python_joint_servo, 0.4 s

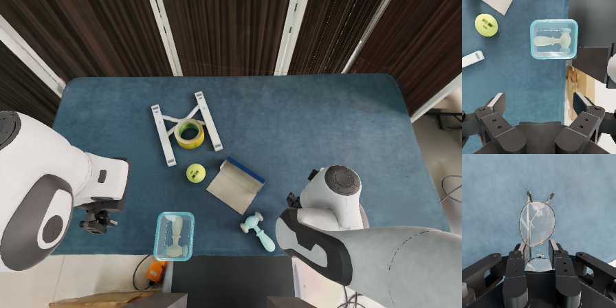R joints 15 -1 -14 -163 -2 160 -10, 357 -242 61, -2 -1 -100, -53 -85 2, 27. L joints 0 -41 -1 -154 -1 112 44, 327 242 305, 0 0 -100, -100 0 0, 85. Camera 208 -24 870, 39 1 -92, 2 -100 0
right.servo_j([0.270, -0.023, -0.252, -2.844, -0.043, 2.799, -0.174])
right.gripper.move(0.027)
left.servo_j([-0.009, -0.724, -0.015, -2.683, -0.011, 1.959, 0.769])
left.gripper.move(0.085)

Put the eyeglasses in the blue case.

right.servo_j([0.315, -0.257, -0.119, -2.860, -0.316, 2.688, -0.171])
right.gripper.move(0.000)
